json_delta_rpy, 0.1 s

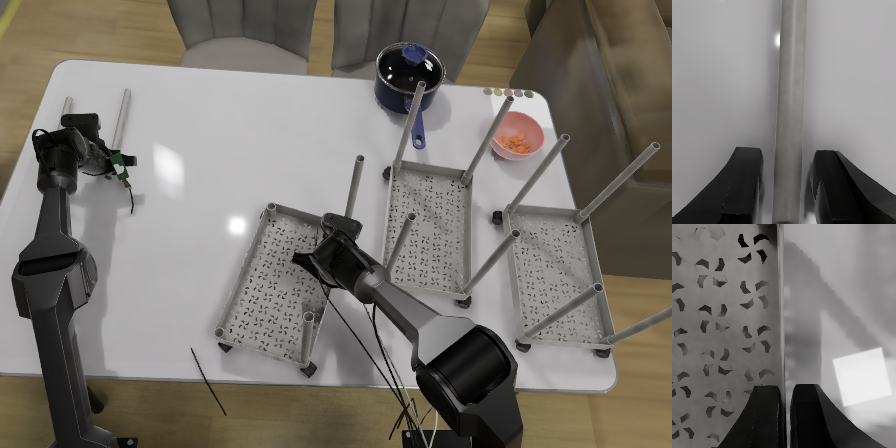R 357 -50 61, 23 -5 -97, -23 -97 -1, 2. L 594 447 16, 46 4 -88, 8 -100 0, 22. Camera -3 -2 919, 48 -4 -88, 5 -100 8

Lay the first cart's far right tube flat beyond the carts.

{"right": {"grip": 0.00}, "left": {"position": {"x": -5.3, "y": -1.8, "z": 7.0}, "rotation": {"roll": -0.4, "pitch": -1.3, "yaw": 0.4}, "grip": 0.23}}
